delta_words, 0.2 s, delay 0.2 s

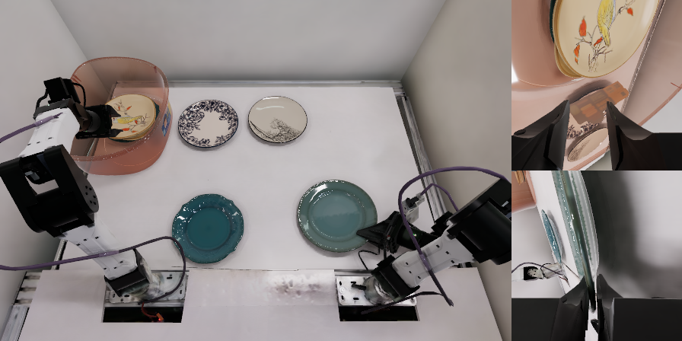R 304 811 252, -70 47 53, 41 88 -23, 5. L -427 703 558, -10 83 55, -9 -56 82, 36. Camera 854, 0 87 49, 100 0 0

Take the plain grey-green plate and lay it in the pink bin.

R left 22 up 93 away 5 tipaway 2 tipleft 10 close 5 L right 26 up 67 near 26 tipaway 7 cw 14 tipleft 2 open 8
